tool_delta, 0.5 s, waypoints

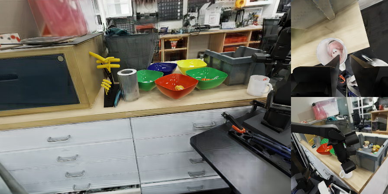R 584 278 656, -1 99 13, 95 5 -30, 21. Camera 393, -4 48 87, 100 8 0

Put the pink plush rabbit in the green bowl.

R498495495500494463499
